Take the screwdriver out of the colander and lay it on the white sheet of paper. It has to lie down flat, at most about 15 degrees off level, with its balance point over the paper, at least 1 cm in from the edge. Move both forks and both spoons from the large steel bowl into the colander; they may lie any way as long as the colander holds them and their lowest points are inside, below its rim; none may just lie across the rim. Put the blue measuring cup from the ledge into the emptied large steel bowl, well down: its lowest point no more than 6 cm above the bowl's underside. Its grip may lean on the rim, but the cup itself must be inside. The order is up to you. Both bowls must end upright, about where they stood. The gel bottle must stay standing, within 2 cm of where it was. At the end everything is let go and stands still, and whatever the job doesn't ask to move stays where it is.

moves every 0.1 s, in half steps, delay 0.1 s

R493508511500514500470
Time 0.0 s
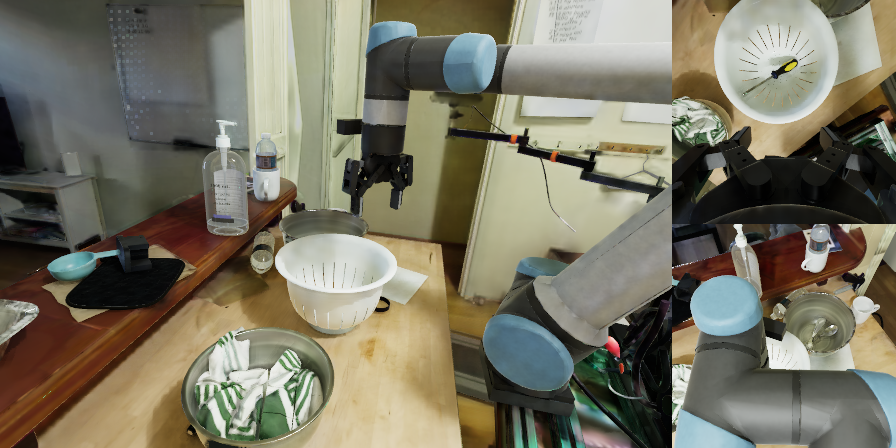C523 R525558402501600499583500556085

R488516521500528500470
R476530542500554500470
R467544559500576500490
R462558570500594500479
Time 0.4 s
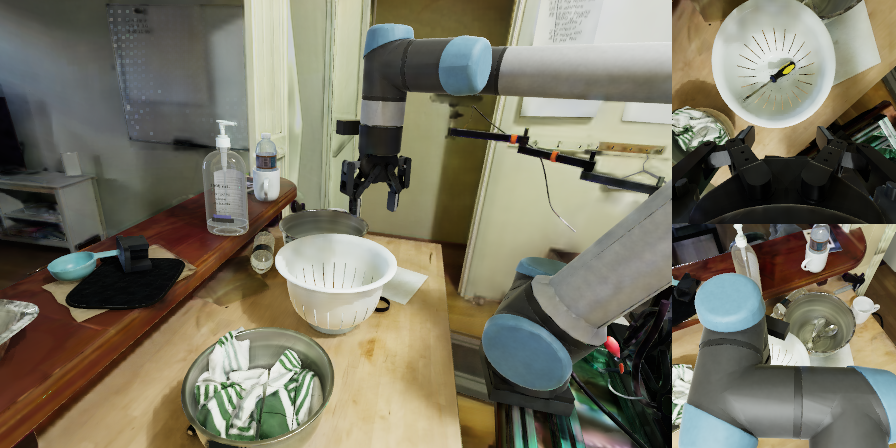C523 R524559405500600499588500547069

R458568576500608500494
R458576574500614500500
R462580572500620500500
R462596570500608500500
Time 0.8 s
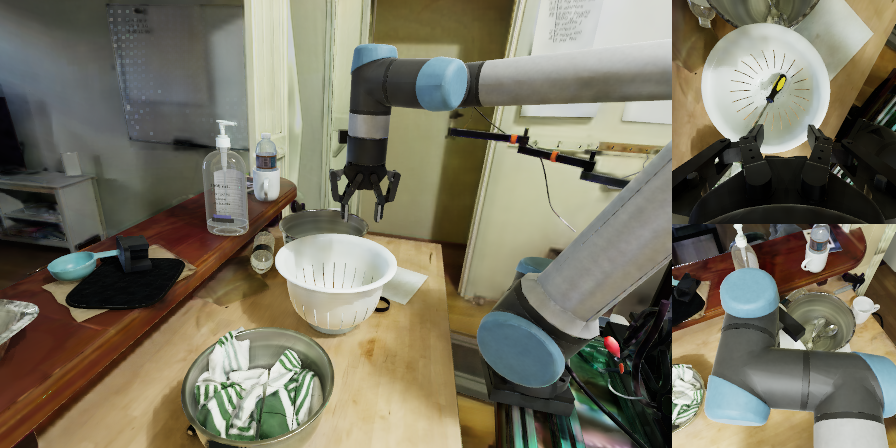C523 R519566414500600500600500507055

R464610567500596500500
R469628559500568498500
R474642550500544498500
R483632534500524498500
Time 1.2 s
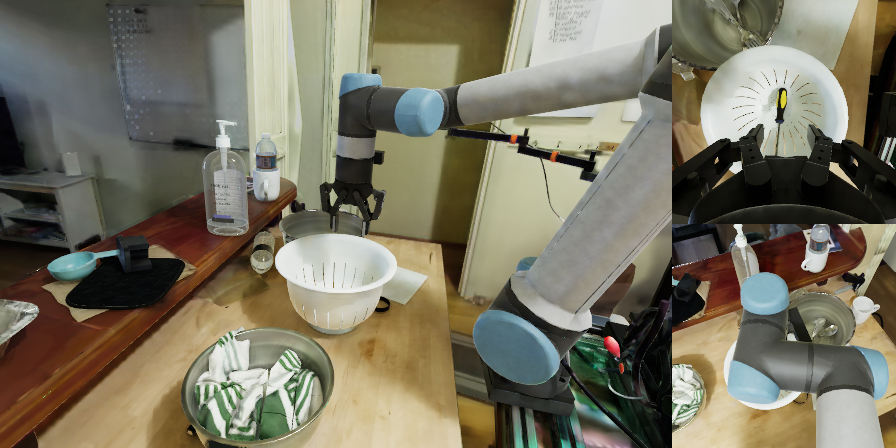C523 R514577422499600500595501467055

R492616521500512498500
R497582510498506498500
R502554504
R504532500
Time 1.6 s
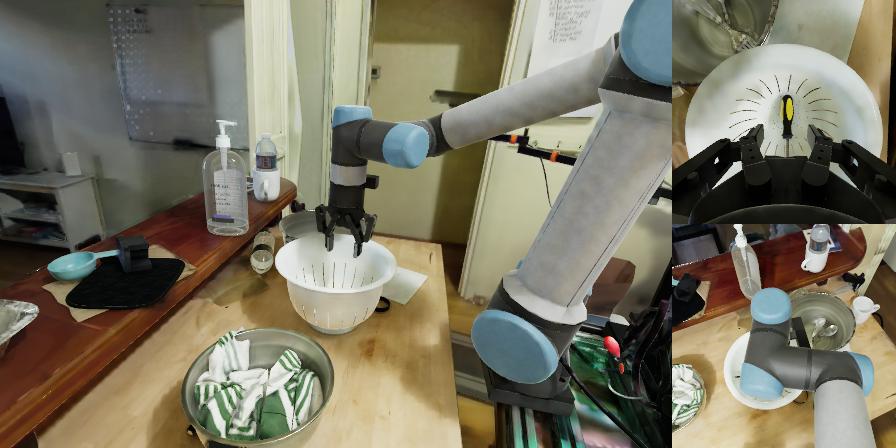C523 R512591426500600501592501461055

R504518498
R504512498
R504510498
R504508498
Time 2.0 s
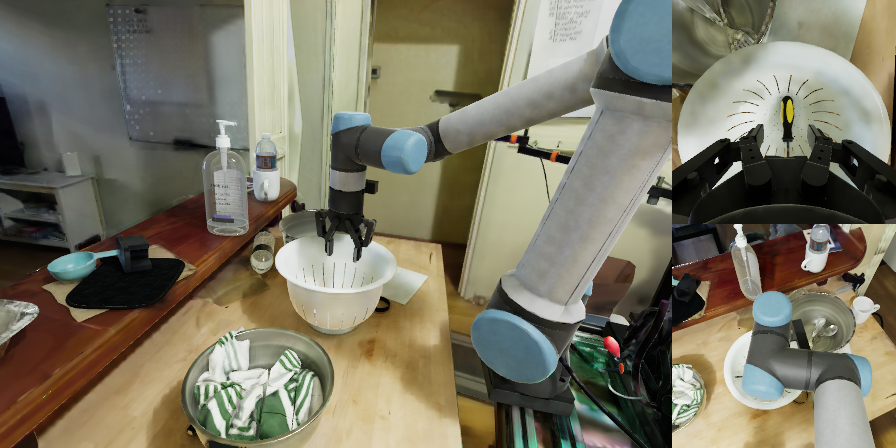C523 R512593426500600500592500460055

R504506498
R502502498
hold
hold
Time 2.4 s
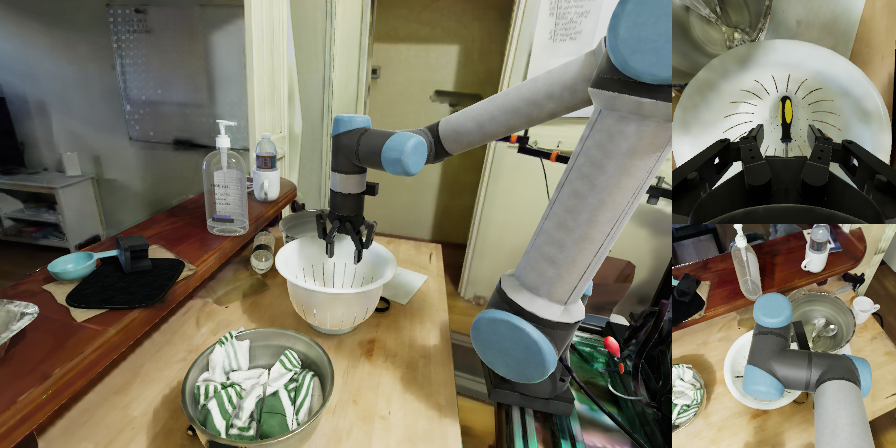C523 R512594426500600500592499460055

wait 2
R498520496
R497540492
R497576488
R499604484
R499610488
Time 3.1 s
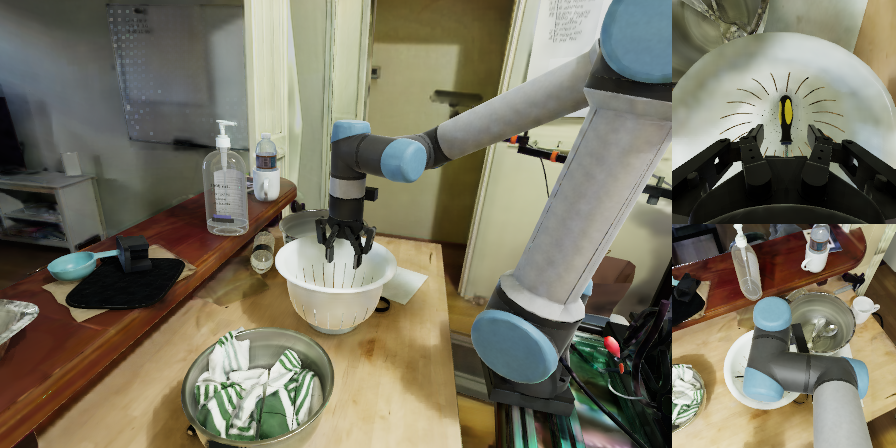C523 R512598425500600500592500460055

R499608490
R499592494
R500576496
R500564498
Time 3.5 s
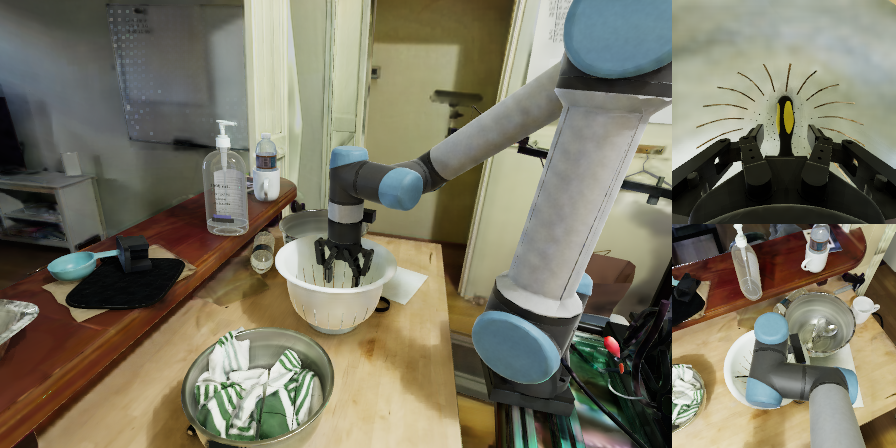C523 R512611424500600500592500460055

R500554498
R500540498502500502460
R500526498502500502460
R500514498502500502460
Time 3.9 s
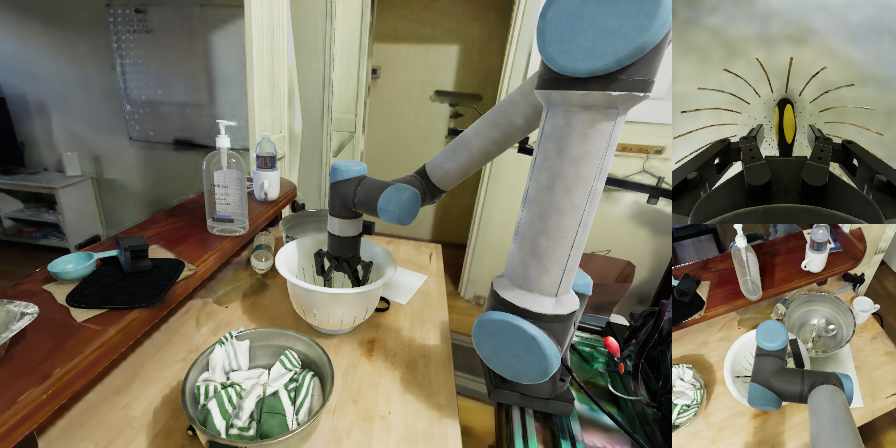C523 R512617424500600500592500460055

R500508500
R500504500500500500460
R500502500500498500469
R500502500500498500472
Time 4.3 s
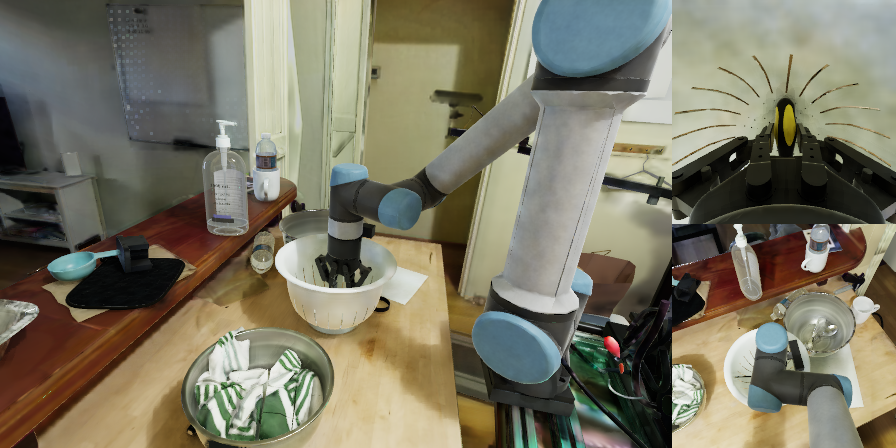C523 R512618424499600500591501460028

R500502500500498498472
R500502500500500498472
hold
hold
hold
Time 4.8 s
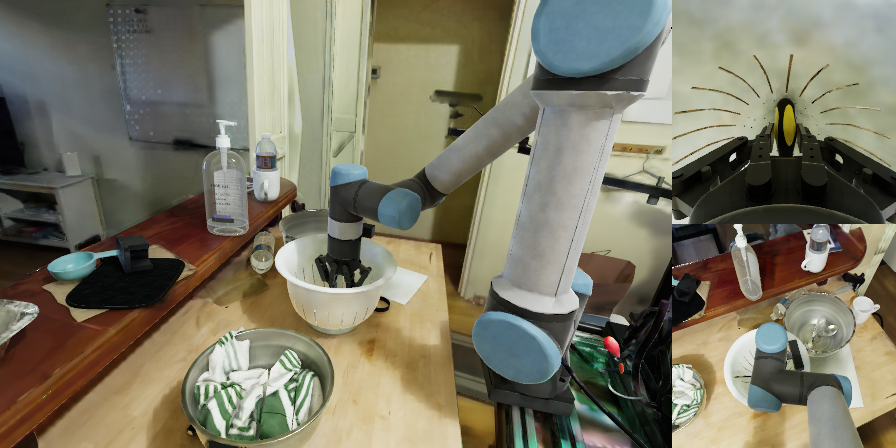C523 R512619424500600501592501460028

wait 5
R502478500
R502454500
R502408500
R500366502
R498332502
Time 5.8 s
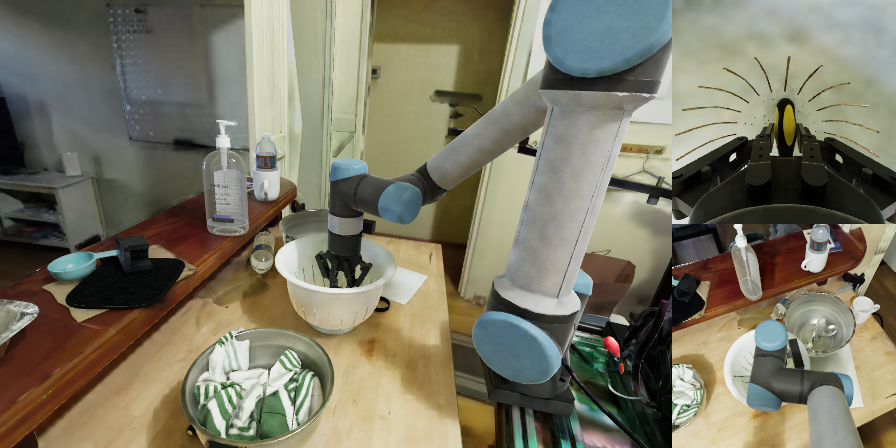C523 R512614423500600500592500460028

R498308502
R500312502
R500320502
R502352500
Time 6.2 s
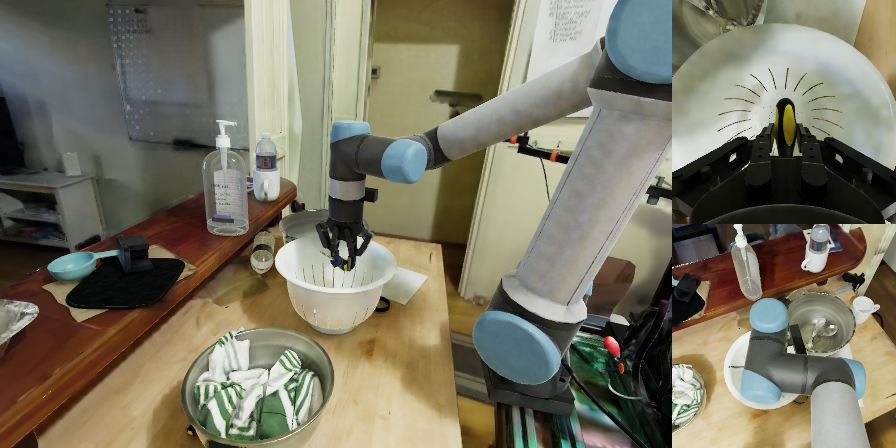C523 R512594423501600500592499460028

R502380500
R500418500
R500448502
R500468502
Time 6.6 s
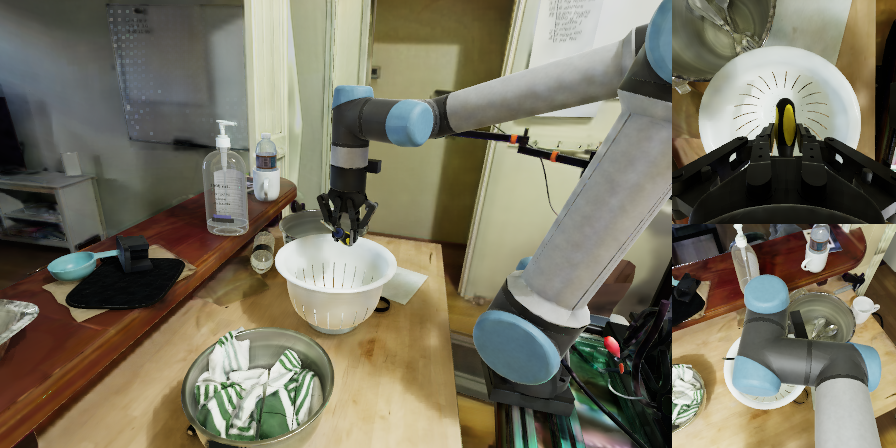C523 R512580423501600500592499460028

R498482502
R498488502
R498490502
R498492502
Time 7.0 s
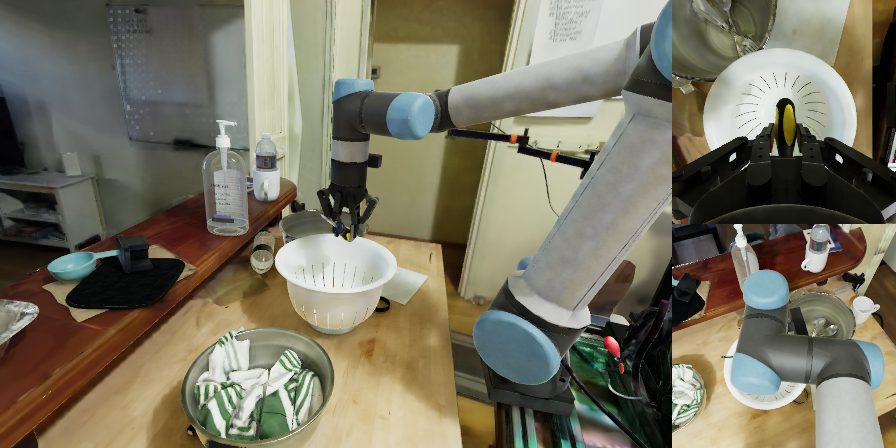C523 R512578423501600500592499460028

R500494502
hold
hold
hold
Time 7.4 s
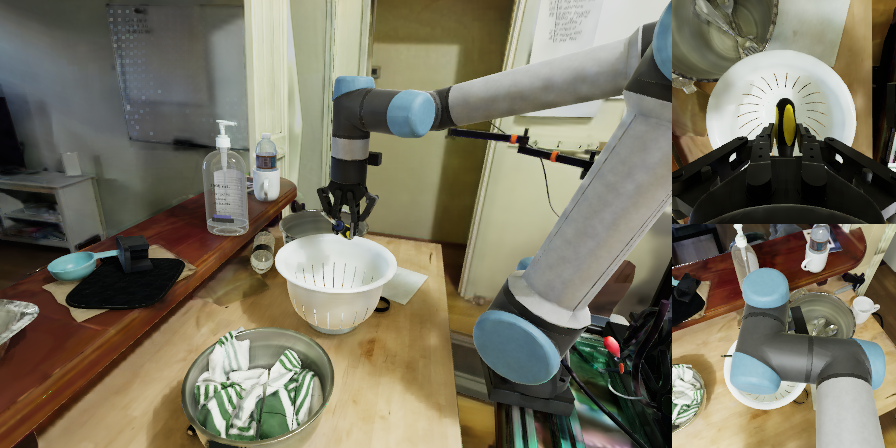C523 R512576423500600500592500460028

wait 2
R514504519506492499490
R530506540512484501490
R559512577524468500490
R584516609534456499490
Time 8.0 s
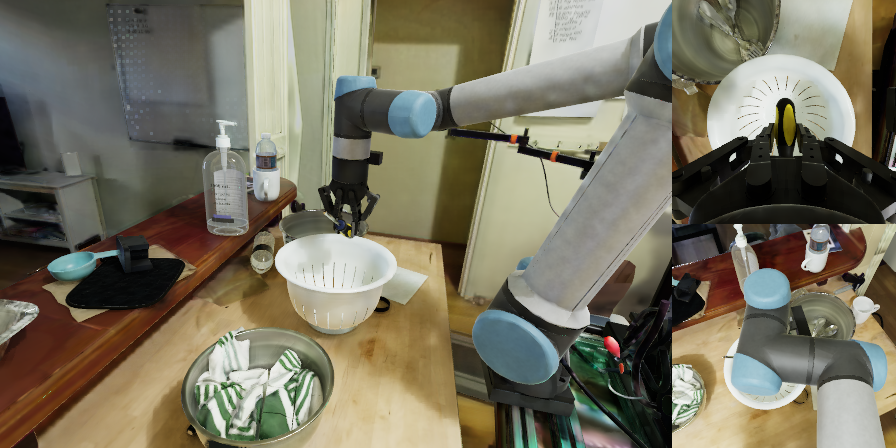C523 R513576425500600503593501462028

R604520637542444498490
R620524656550438496490
R627536664556430495490
R631546667562424495490
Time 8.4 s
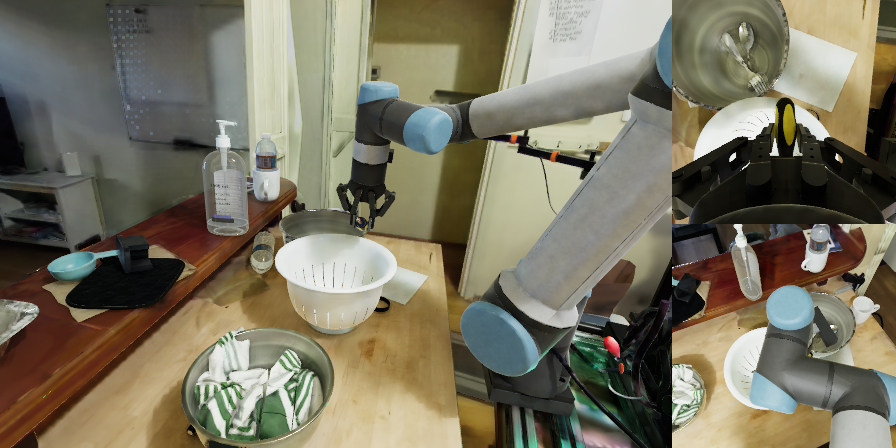C523 R524578441497598519598506483028

R624568658562424495490
R617588648560426495490
R601620626546444494490
R589648605530462495490
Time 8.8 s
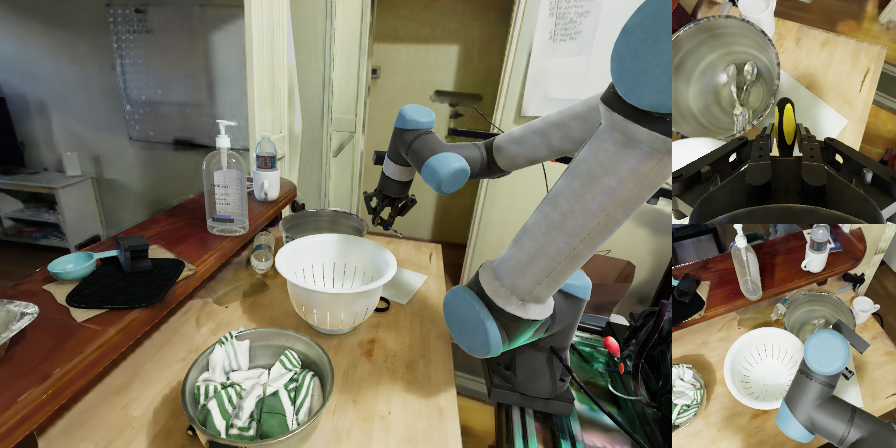C523 R539586461489591540599505516028

R565670573518480496490
R546682546508490497490
R528668524
R515650507
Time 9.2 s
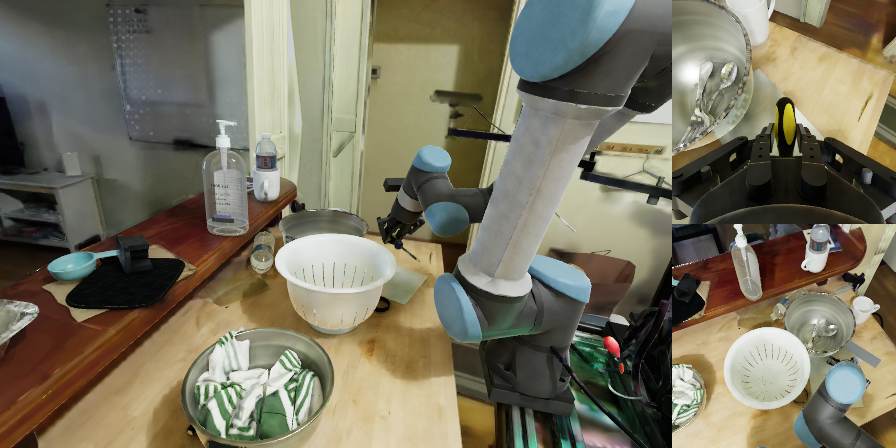C523 R547604472485586548596501528028

R508618499
R503592494
R501572494
R501560494
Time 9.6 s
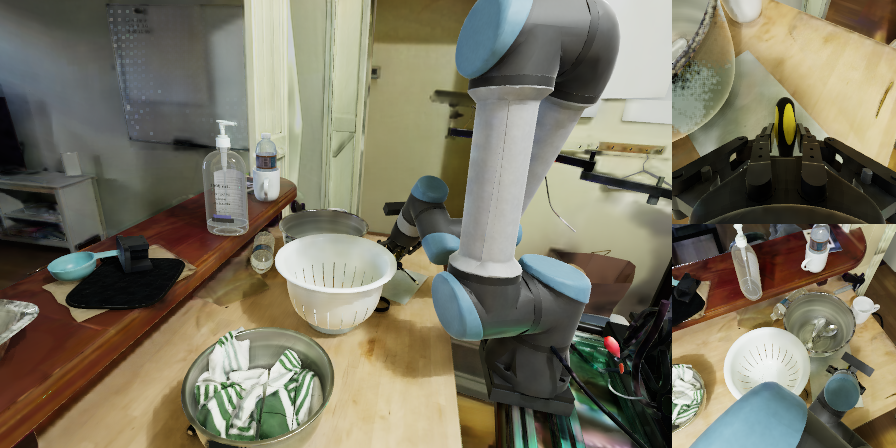C523 R549619473485586548596500528028

R499544494
R499530494
R499518494498500500523
R499512494498500500523
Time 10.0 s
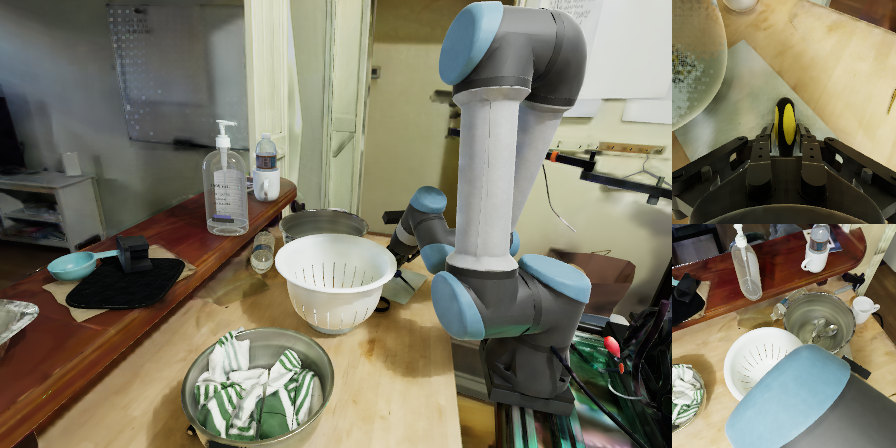C523 R549624473486586548596500528028

R499508494498500500523
R499506494498500500523
R500504496498500500523
R500504496500500502508
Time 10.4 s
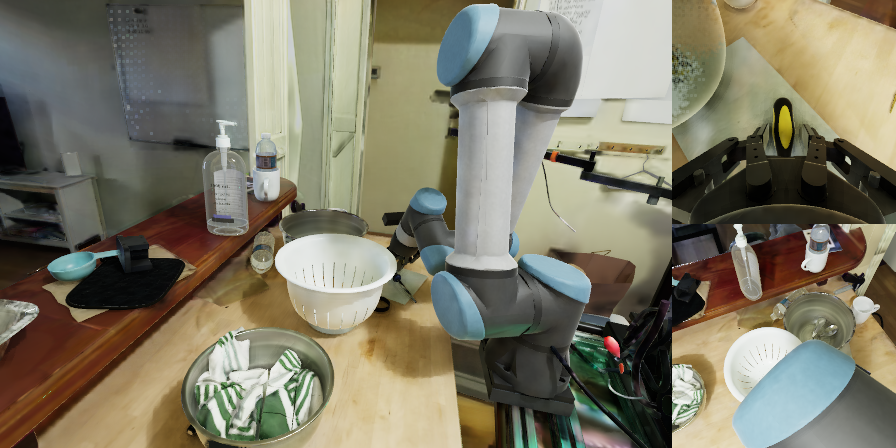C523 R549625473486586548596500528047

hold
hold
hold
hold
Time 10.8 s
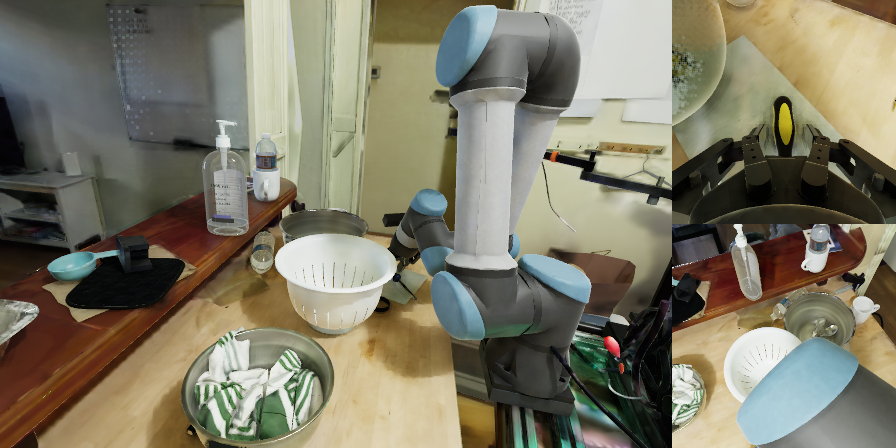C523 R548626472485586548596501528051

hold
hold
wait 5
R503476490
R506454479
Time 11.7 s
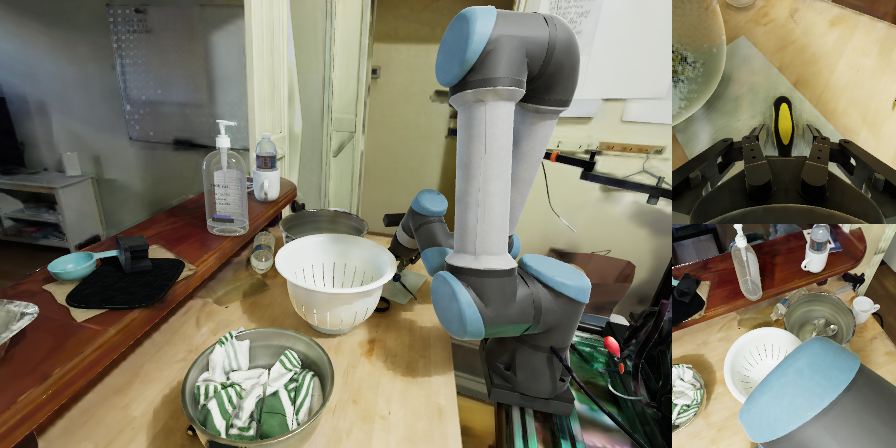C523 R549626472485586548596501528051

R506408471494500497509
R503368468488500495509
R486336481475500492509
R472314498467500489509
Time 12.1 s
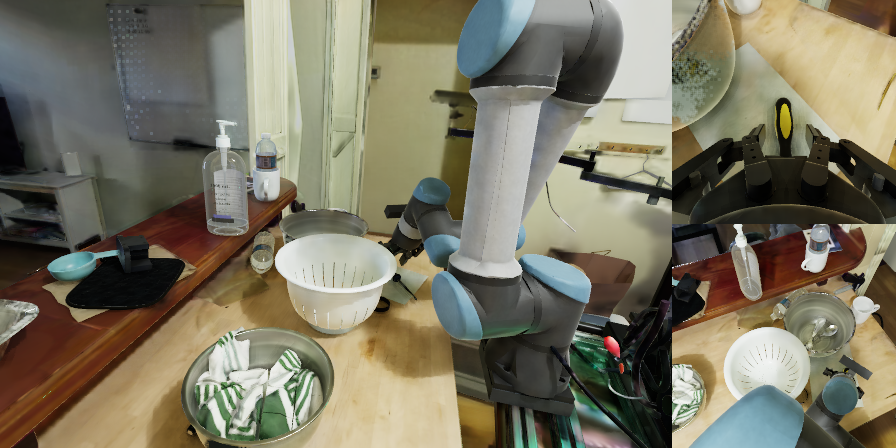C523 R549617470486588546596501528053

R441308513457500488500
R416308523450500484500
R378328531450500484500
R350352533452500484500
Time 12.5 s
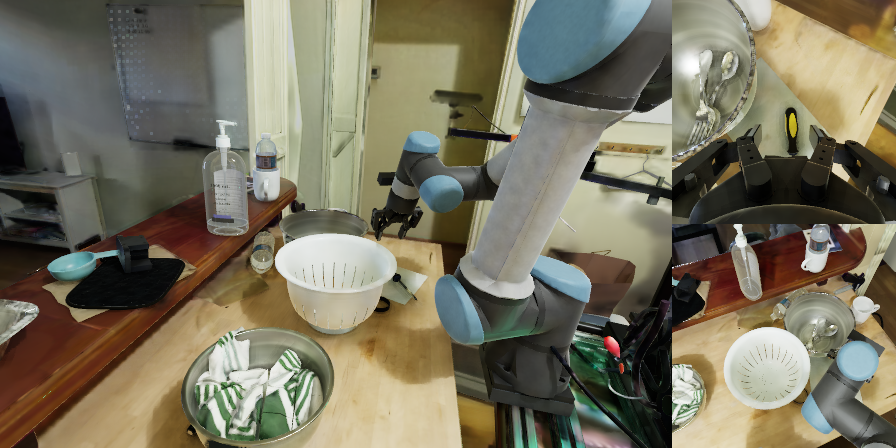C523 R543597472490594531596501528060

R324394533457502486500
R306430533461502487500
R298478532463502487500
R298516530465500489500
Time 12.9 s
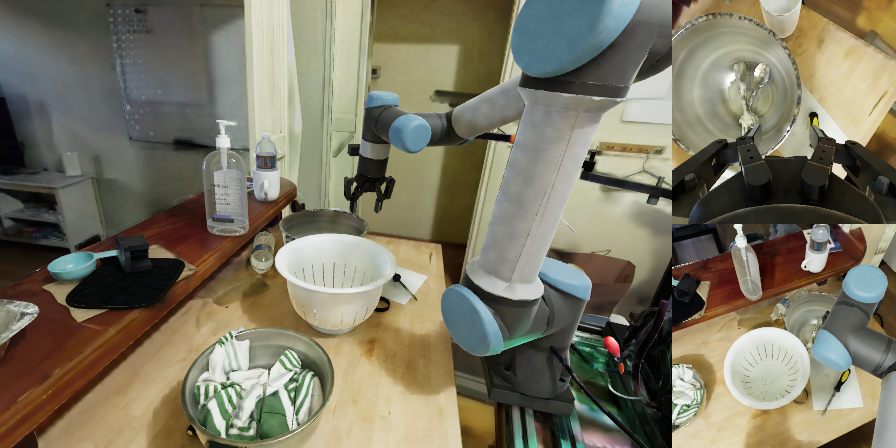C523 R524582476496599513596501528060

R331560523473500490500
R367592518483500493500
R411598510490500497500
R446594505
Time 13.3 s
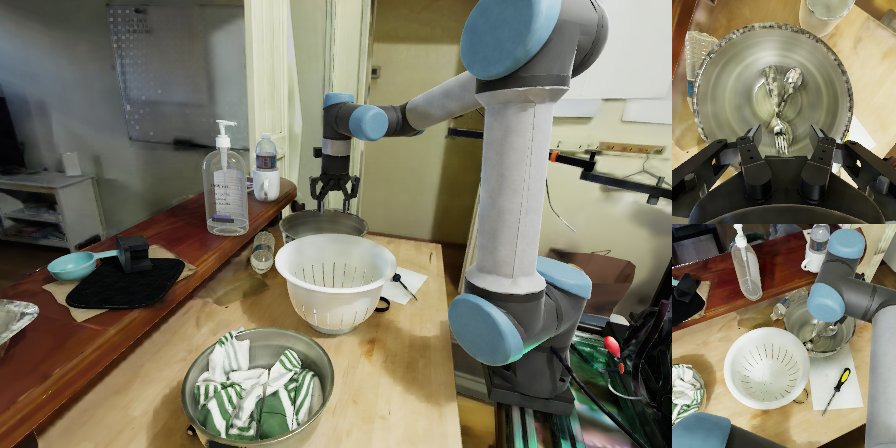C523 R504587479500600501596500527060

R470568503
R484544501
R492526499
R496516498
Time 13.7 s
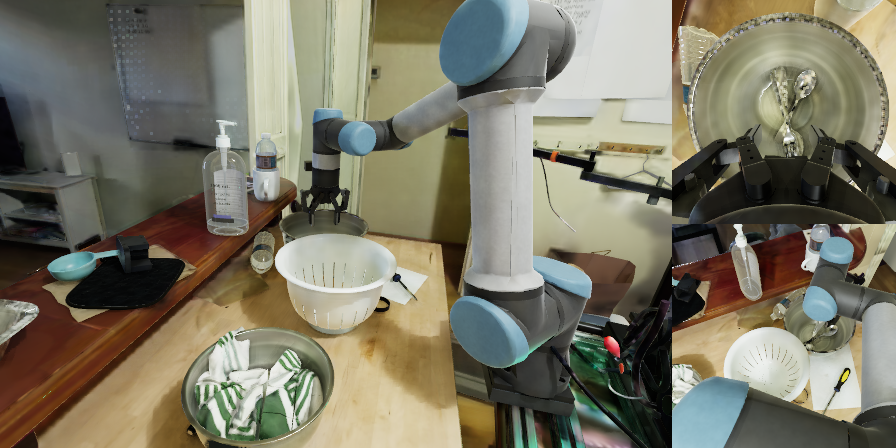C523 R499596480500600500596500527060

R496508498
R498504498
hold
hold
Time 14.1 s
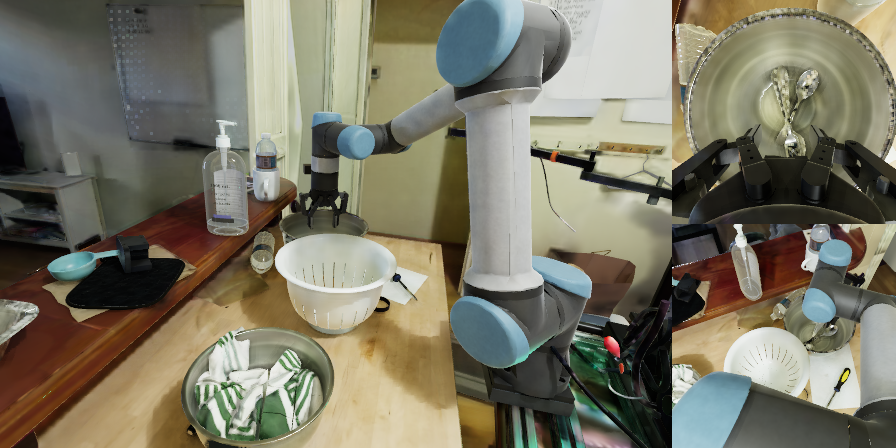C523 R498598480500600499596500527060

R502496500
R502496500
R502496500
R502496500
R500496502
R500496502
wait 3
R506524497502498500500
R511552493502496500500
R515592489
R517628486500494500500
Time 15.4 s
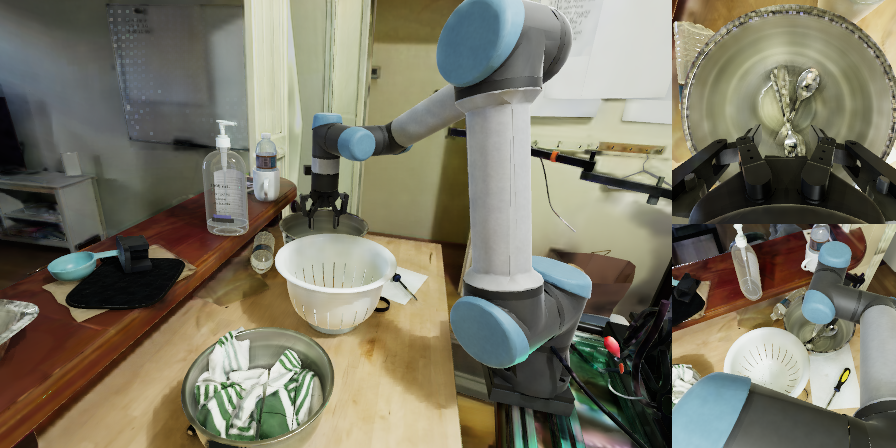C523 R499599479500600500596500528060

R515632489
R511626491
R507606493
R505590494
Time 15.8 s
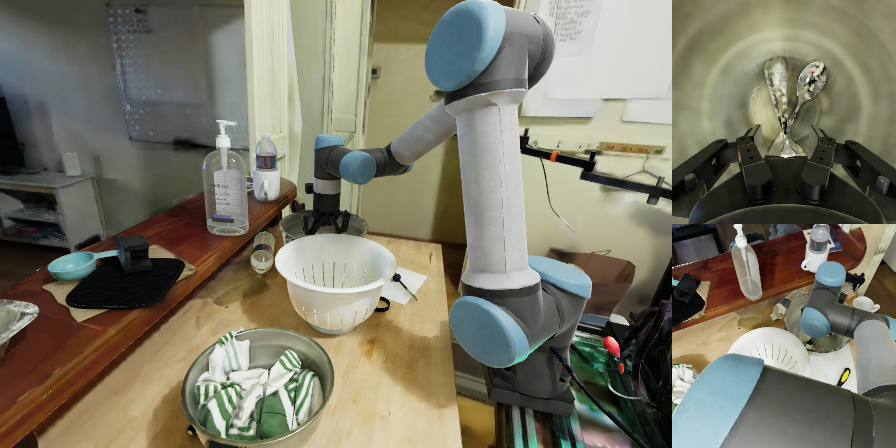C523 R500613478500600500595500530060

R504578496
R502570496
R502554496500500498460
R502538496500500498460
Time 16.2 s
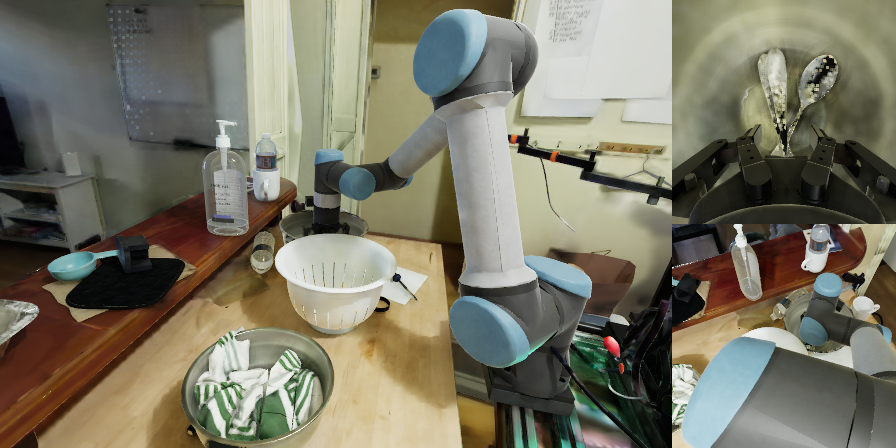C523 R500622478500600500595500530060

R502526496500500498460
R501516494
R501512494498500500460
R501510494498500500464
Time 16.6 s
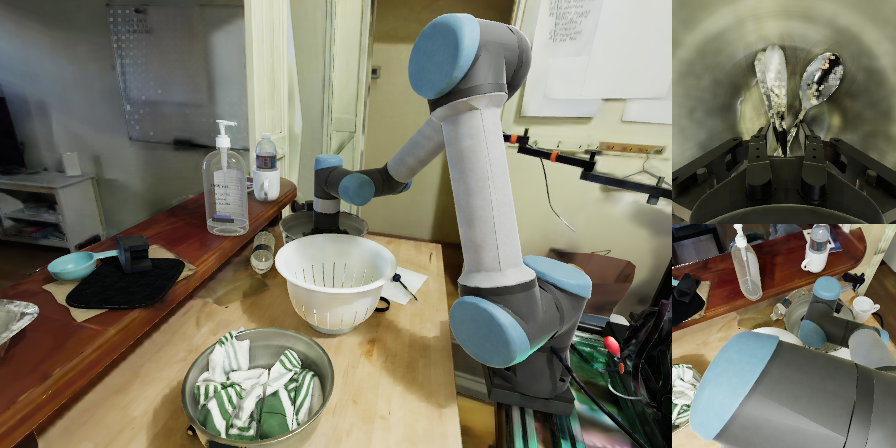C523 R501625478500600501595500530029

R502508496498500500479
R502506496498500500480
R502504498500500500485
R502502498500500500490
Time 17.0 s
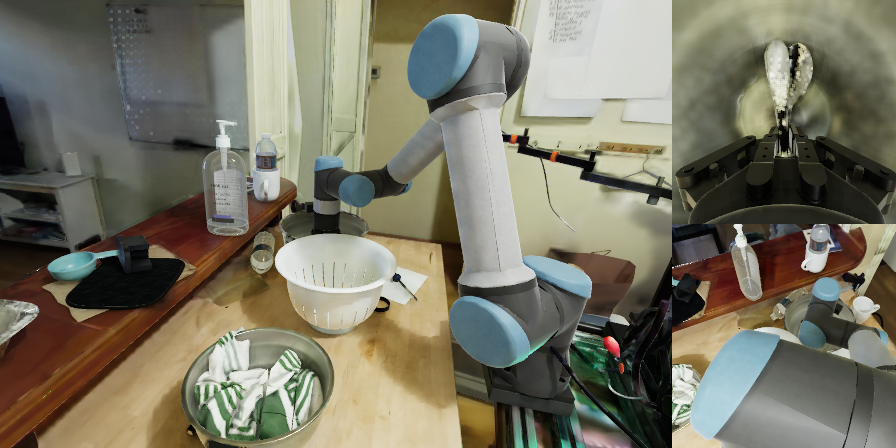C523 R501626478500600500595500530010

R502502500500500500490
R502502500500500500490
hold
hold
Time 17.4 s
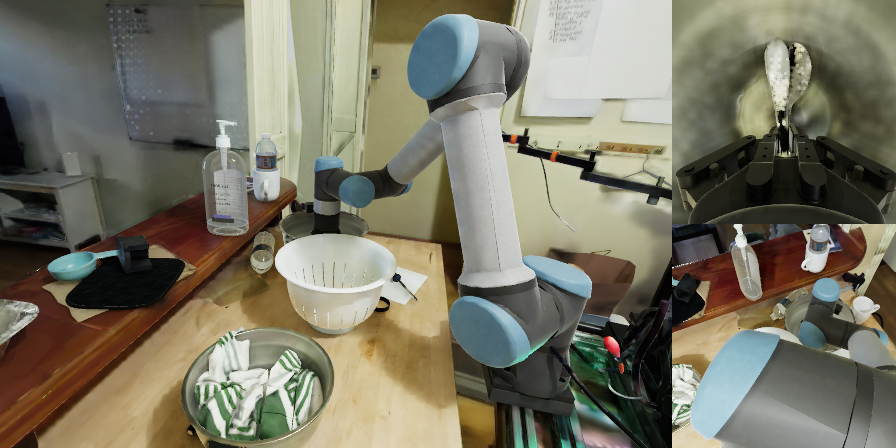C523 R501626478500600501595500530010

hold
hold
hold
hold
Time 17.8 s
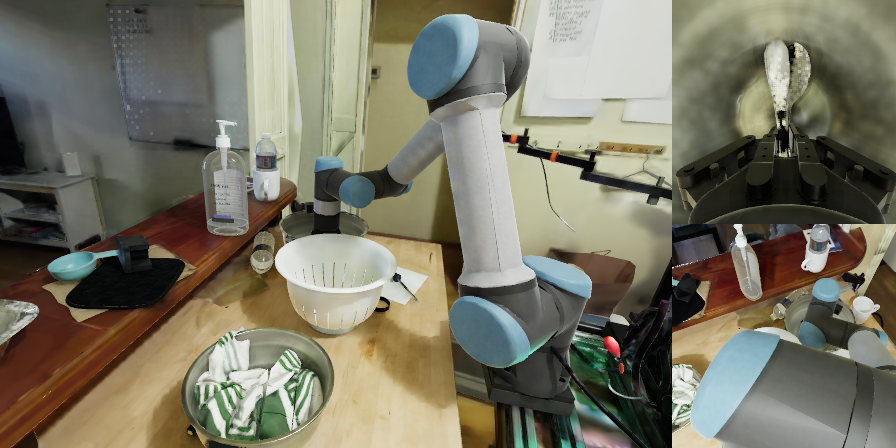C523 R501626478499600501595500530010

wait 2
R502496498
R502494498
R502484498
R502474498
R500452500
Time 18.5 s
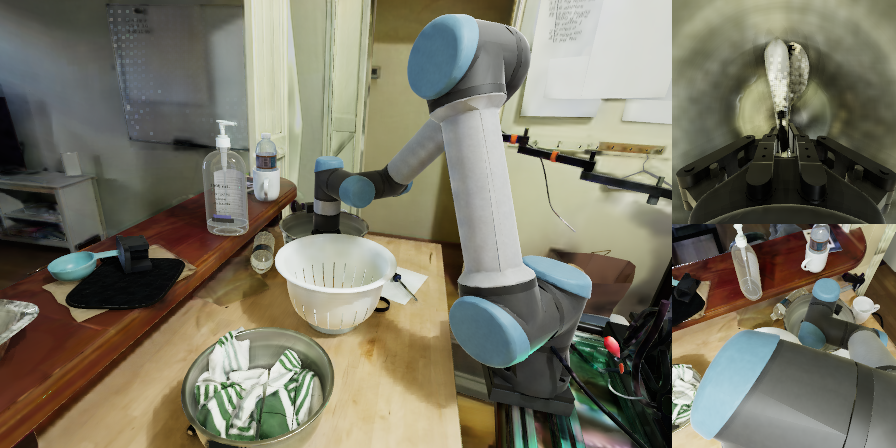C523 R501626478500600500595500530009

R500430502
R498398504500500500492
R496372504500500500492
R496334504500500500492
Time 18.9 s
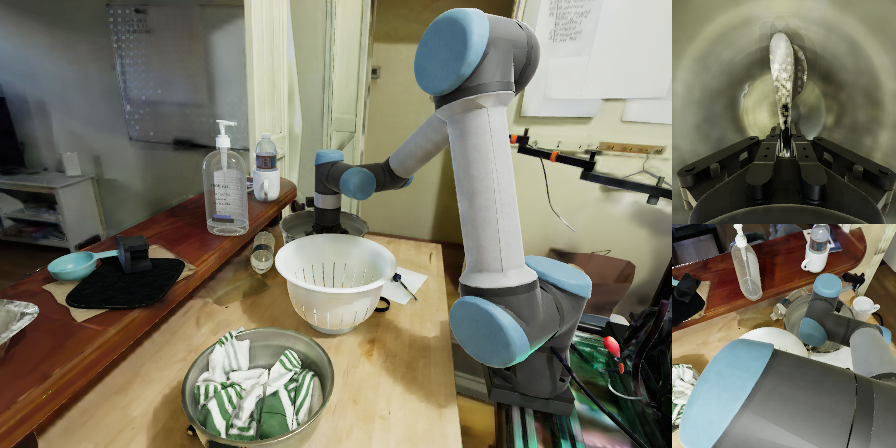C523 R501620477500600499595500530008

R496306504
R498286496
R499274488
R504306453
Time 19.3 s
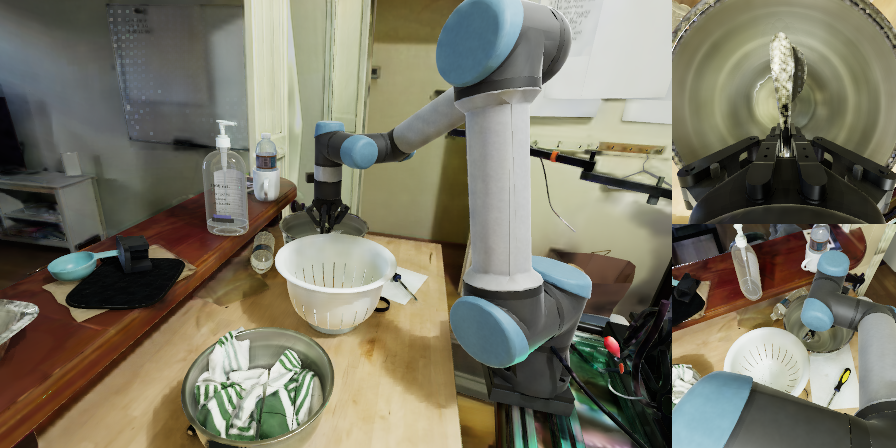C523 R501600477501600499595500530008

R509342419
R510390409
R510428409
R508456433
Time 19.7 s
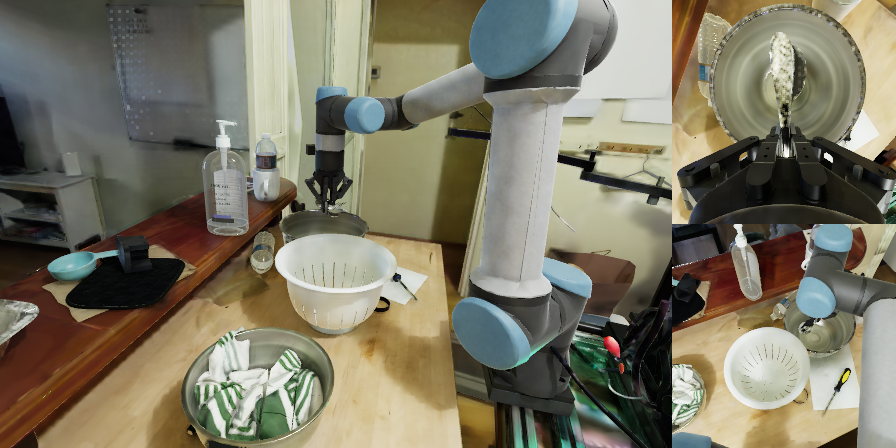C523 R502581470501600499595500530008

R506474455
R504484476
R501488488
R500492496
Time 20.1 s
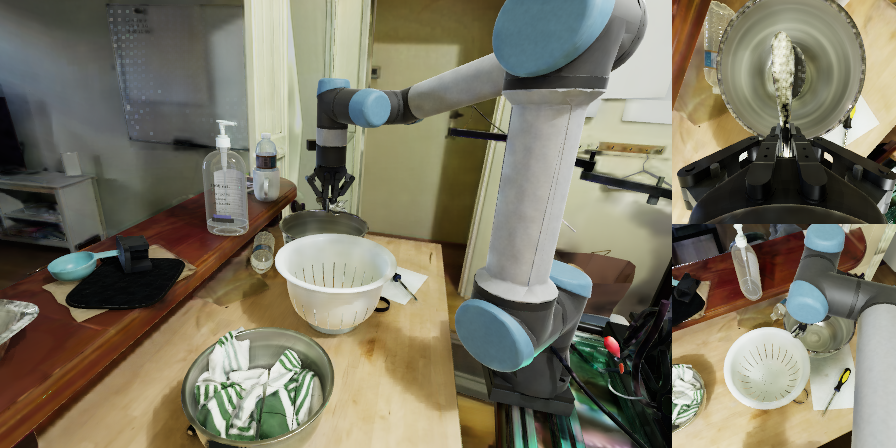C523 R502577463501600499595500530008

R500494500
hold
R500500504
R498502504
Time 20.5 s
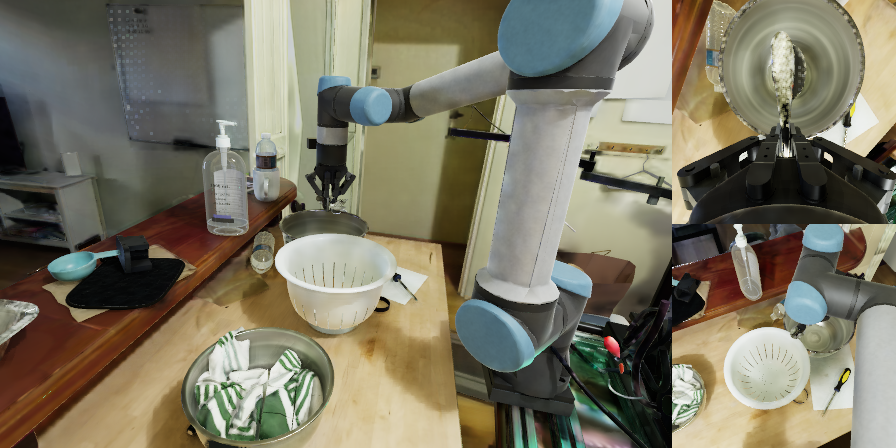C523 R503577462500600500595500530008

R498502504
R498502504
R498502504
R498500504
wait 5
R504500476
R506498451
R512498407
R517496368
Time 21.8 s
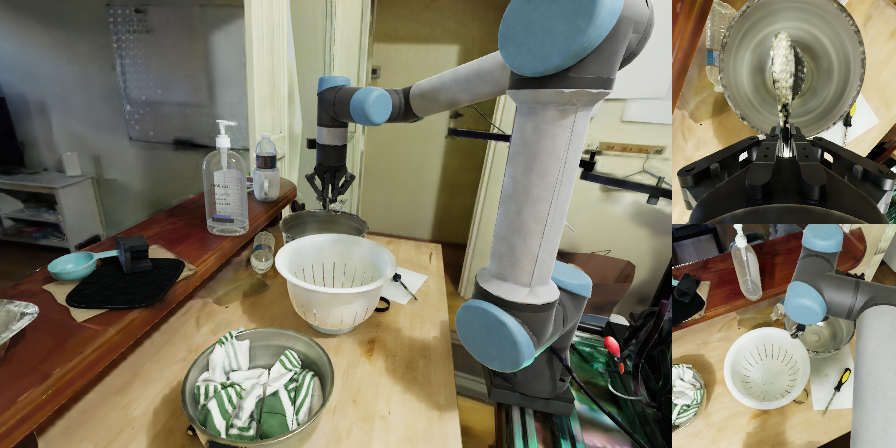C523 R503576461500600500595500530008

R520496338
R524496319
R526512313
R528526311
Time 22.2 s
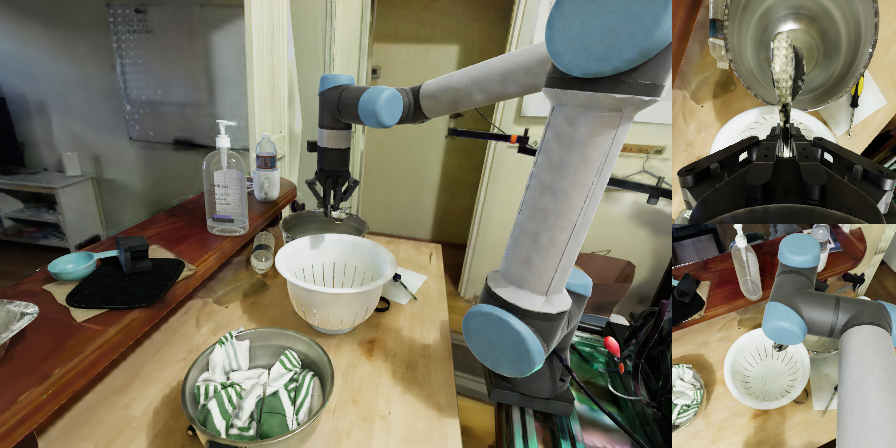C523 R504576444500600500595500530008

R524564339
R521598368
R514626410
R511646443
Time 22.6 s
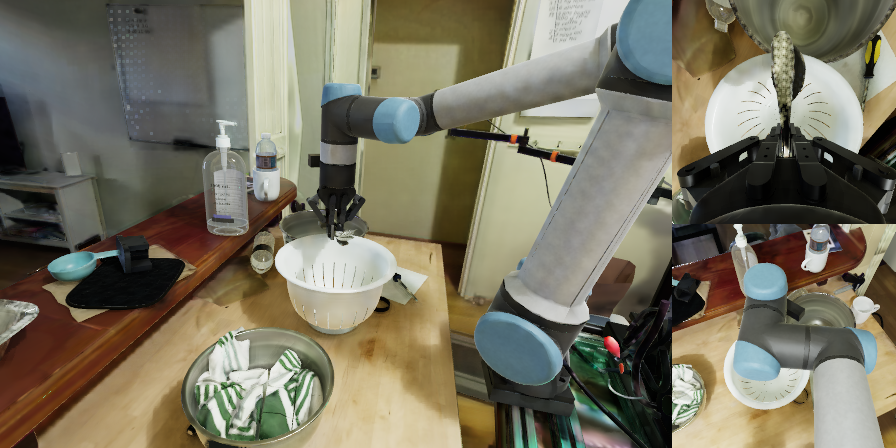C523 R507582425500600500595500530008

R507638467
R506628479
R505610488
R505594492
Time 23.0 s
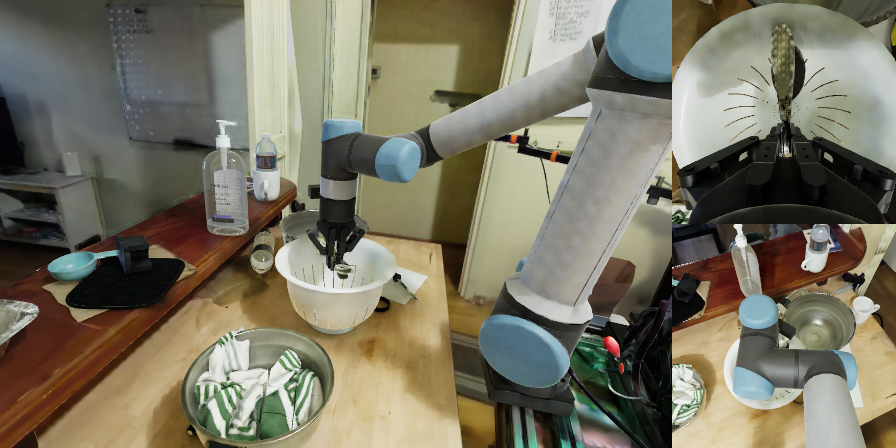C523 R507598420500600500595500530008

R505582492
R505574494
R505566494
R505558494
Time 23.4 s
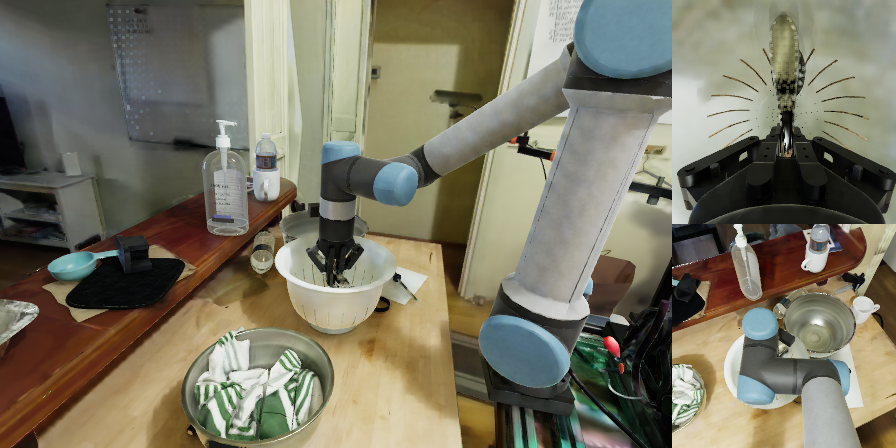C523 R507608420500600500595500530008

R503542494
R503530494
R505518494500500500530
R505512494500500500530
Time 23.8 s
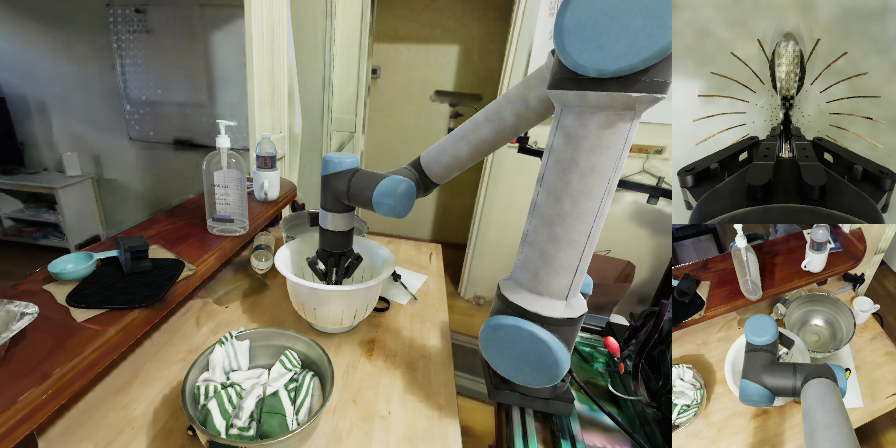C523 R507613420500600500595500530008

R505508494500500500530
R505506494500500498530
R504504496500500498526
R504504496500500498510
